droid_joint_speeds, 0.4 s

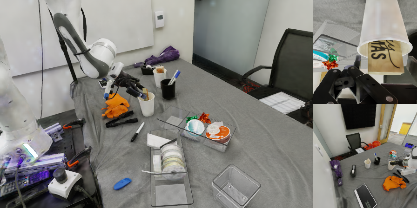R joints 8 12 1 -144 -129 151 152, 525 39 129, 69 -27 -67, 37 93 0, 75. Camera 248 -727 615, 33 76 -56, 89 -44 -7

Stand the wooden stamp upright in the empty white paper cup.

[0.03, -0.46, 0.02, -0.27, 0.36, 0.09, -0.35, 0.15]
